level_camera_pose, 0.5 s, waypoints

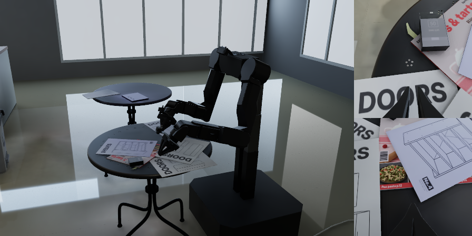R -90 720 1761, -40 69 -60, -83 0 56, 0. L -82 724 1476, -65 73 -18, -29 -1 96, 10. Camera 791, 0 34 94, 100 0 0
R478680690460569440417500556000 L480681619435573482471499596010

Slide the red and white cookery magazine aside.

R477689670465571439413499550000 L500689614434572481473500596000
